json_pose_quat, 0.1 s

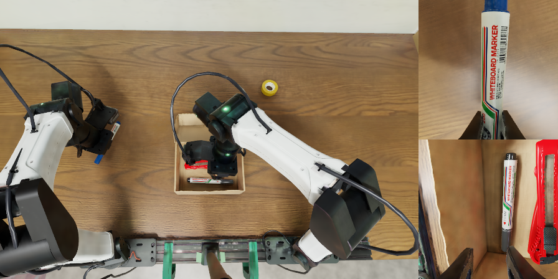R 202 -13 114, -30 15 -94, 95 -2 -30, 26. L 291 305 74, 8 -8 -99, -34 -94 4, 14. Camera 60 29 788, 33 -4 -94, -1 -100 3
{"right": {"position": [0.202, -0.013, 0.114], "rotation": [0.160, -0.712, -0.681, 0.056], "gripper": 0.026}, "left": {"position": [0.291, 0.305, 0.074], "rotation": [0.030, 0.983, -0.174, 0.047], "gripper": 0.014}}

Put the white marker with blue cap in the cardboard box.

{"right": {"position": [0.212, -0.013, 0.168], "rotation": [0.149, -0.734, -0.662, 0.014], "gripper": 0.027}, "left": {"position": [0.289, 0.282, 0.105], "rotation": [0.031, 0.965, -0.250, 0.066], "gripper": 0.000}}
